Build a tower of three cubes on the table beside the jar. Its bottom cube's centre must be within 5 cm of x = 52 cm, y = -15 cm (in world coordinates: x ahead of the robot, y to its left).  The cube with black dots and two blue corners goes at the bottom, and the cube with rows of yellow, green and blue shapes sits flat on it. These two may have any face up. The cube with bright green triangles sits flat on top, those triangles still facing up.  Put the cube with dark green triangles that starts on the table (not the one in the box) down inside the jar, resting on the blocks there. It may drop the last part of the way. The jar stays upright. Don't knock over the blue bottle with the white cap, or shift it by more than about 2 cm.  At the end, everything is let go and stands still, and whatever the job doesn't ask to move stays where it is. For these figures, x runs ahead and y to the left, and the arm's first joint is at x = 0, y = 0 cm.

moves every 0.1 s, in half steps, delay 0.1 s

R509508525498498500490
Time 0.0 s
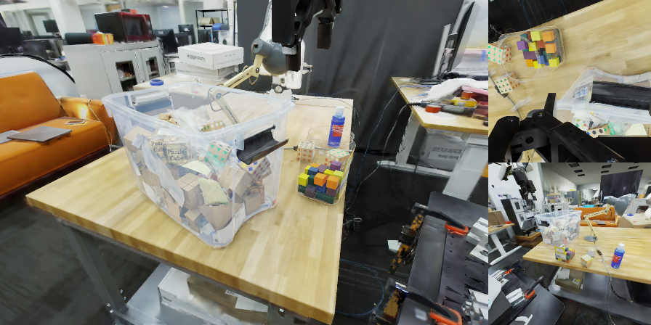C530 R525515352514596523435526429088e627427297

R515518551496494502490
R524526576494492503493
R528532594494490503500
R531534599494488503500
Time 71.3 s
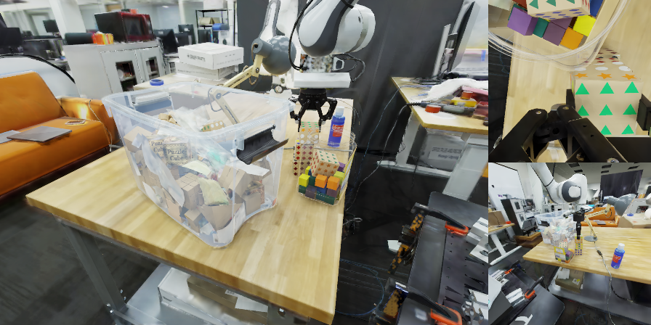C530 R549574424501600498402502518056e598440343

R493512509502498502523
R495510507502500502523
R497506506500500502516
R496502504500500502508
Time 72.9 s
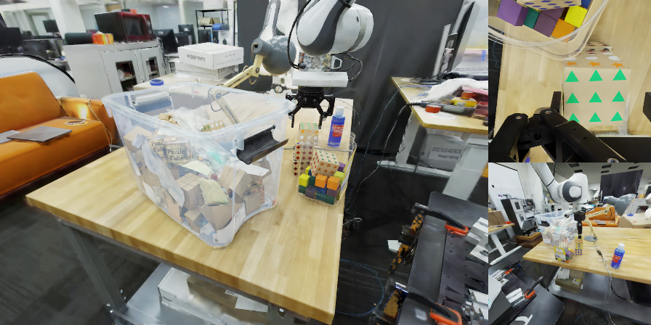C530 R546571427499600501401499517079e599439343

R515402486
R519438486497500494500
R521468486497500492500
R521490488497500492500
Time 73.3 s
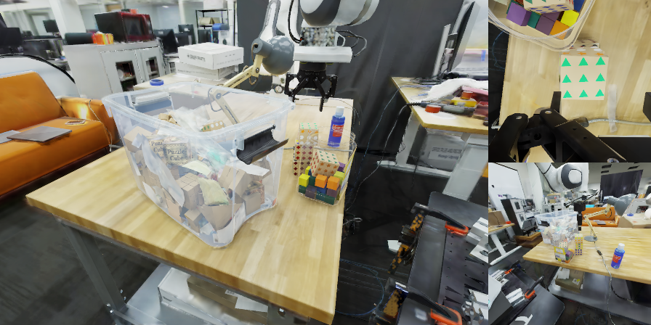C530 R545558427497600500401497517079e603436338

R519498490499500492500
R519498492499500492500
R519498492499500492500
R517498492499502492500
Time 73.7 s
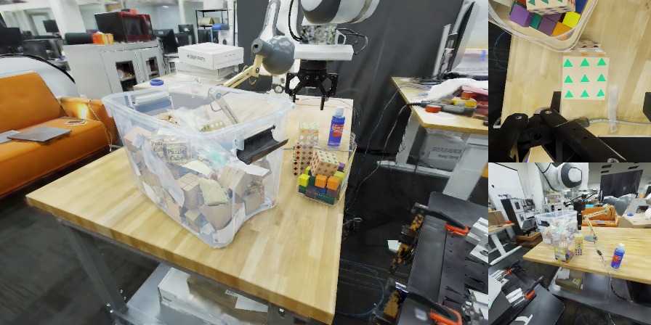C530 R546558427498600500401498516079e603435338

R511496493
R505494493
R500494496
R498494496
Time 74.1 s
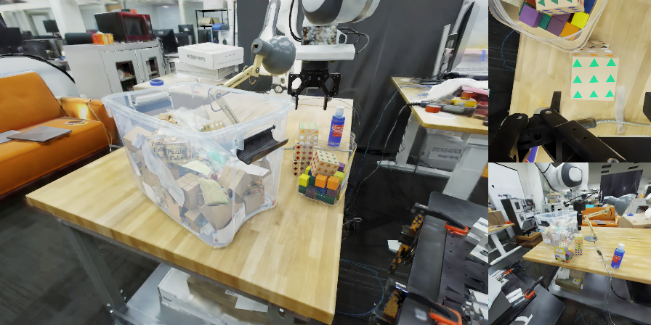C530 R548558426501600499401501517079e603435337

R500498496
hold
hold
hold
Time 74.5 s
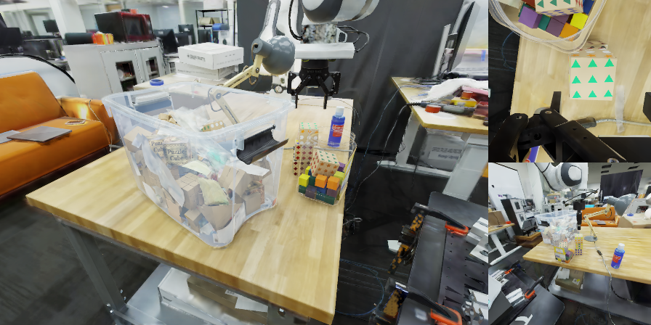C530 R548557426501600500402501518079e603435337

hold
hold
hold
hold
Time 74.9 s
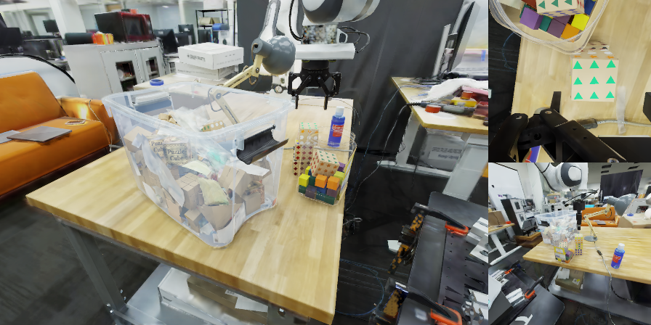C530 R548557425501600499402501518079e603435337

hold
hold
hold
hold
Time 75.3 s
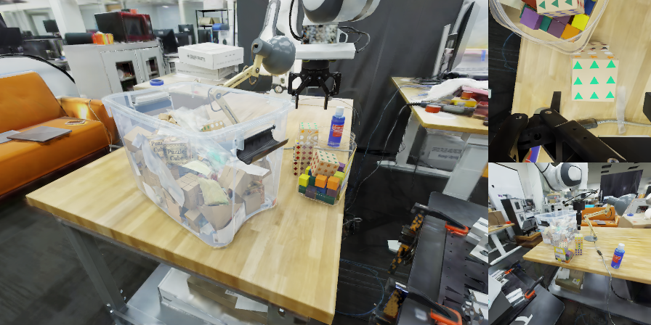C530 R548557425501600499402501518079e603435337

hold
hold
hold
hold
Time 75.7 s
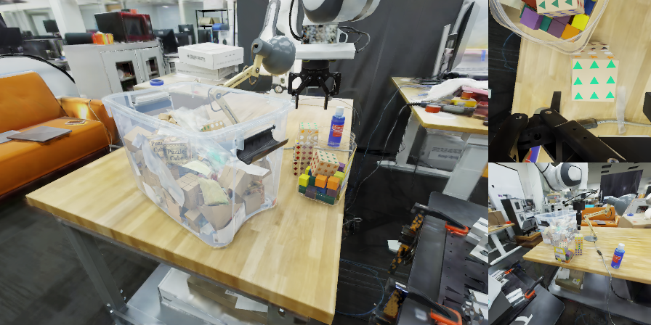C530 R548557425501600499402501518079e603435337

hold
hold
hold
hold
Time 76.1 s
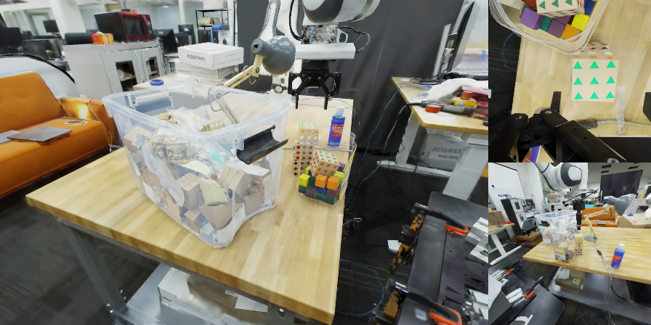C530 R548557425501600499402501518079e603435337

done
